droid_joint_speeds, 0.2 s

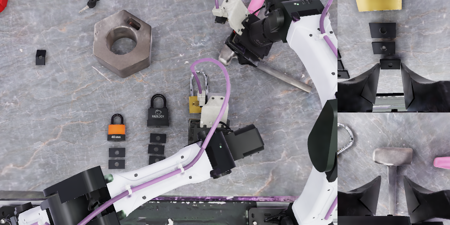R joints 8 125 97 -53 -22 -52, 426 -199 49, 11 40 -91, 90 -43 -9, 48. L joints -69 128 97 -52 -18 -66, 182 -99 24, 32 -1 -95, -2 -100 0, 41. Camera 142 -6 851, 15 0 -99, 1 -100 0

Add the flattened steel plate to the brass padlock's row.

[0.00, 0.00, 0.00, 0.00, 0.00, 0.00, 0.46, 0.00, -0.01, -0.01, 0.00, 0.00, 0.00, 0.65]
